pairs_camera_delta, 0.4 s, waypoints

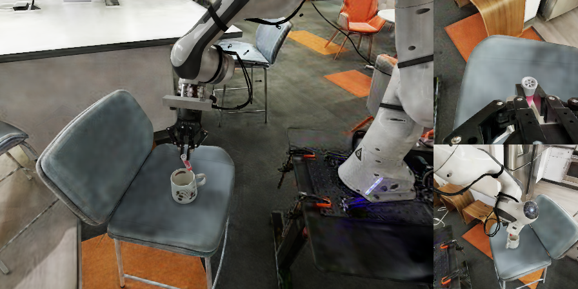R -100 35 718, -12 98 12, -99 -13 8, 17. Camera 750, 4 -74 -67

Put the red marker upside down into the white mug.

position x=-17 y=-1 z=+7 rotation rx=-4.6 ry=-1.2 rz=-1.3 grip=-17
